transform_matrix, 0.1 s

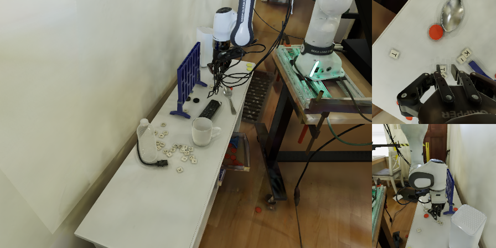R 403 -114 37, 1 0 -100, 89 46 1, 31. Camera 566 1070 825, 1 -72 -69, -100 0 -1
matrix: -0.462 0.887 0.005 0.403 0.887 0.462 0.004 -0.114 0.001 0.007 -1.000 0.037; gripper: 0.031

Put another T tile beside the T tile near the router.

matrix: -0.450 0.893 0.005 0.404 0.893 0.450 -0.002 -0.117 -0.004 0.004 -1.000 0.032
